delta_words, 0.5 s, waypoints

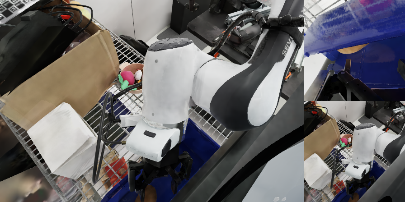R 15 494 6, -5 78 -62, 96 21 19, 75. Camera 611, 0 89 45, 100 0 0

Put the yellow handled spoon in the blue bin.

R left 31 up 64 away 14 tipnear 7 ccw 12 tipleft 9
